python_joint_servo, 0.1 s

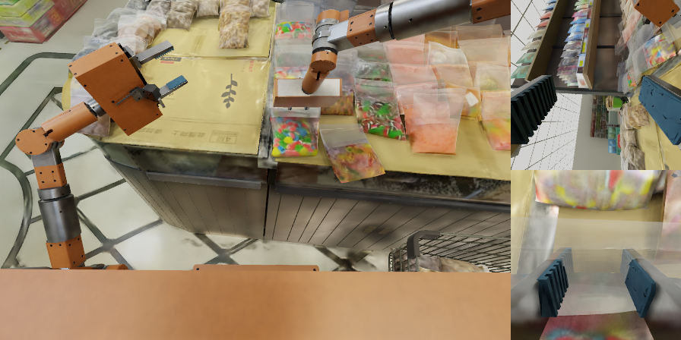R joints 16 97 -44 -69 90 46 82, 613 -122 56, 51 0 -86, 0 -100 1, 41. L joints -102 -91 87 -122 113 -62 -47, 512 174 263, 62 -78 10, 6 -8 -99, 73. Torso joints 100. Base. Camera 63 0 575, 53 0 -85, 1 -100 0
right.servo_j([0.279, 1.688, -0.763, -1.207, 1.564, 0.808, 1.422])
right.gripper.move(0.041)
left.servo_j([-1.781, -1.597, 1.515, -2.124, 1.974, -1.080, -0.819])
left.gripper.move(0.073)
torso.move(0.100)
base.move(0.000, 0.000, 0.000)

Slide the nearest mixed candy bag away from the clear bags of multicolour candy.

right.servo_j([0.290, 1.687, -0.764, -1.241, 1.565, 0.811, 1.448])
right.gripper.move(0.040)
left.gripper.move(0.072)
base.move(0.000, 0.000, 0.001)
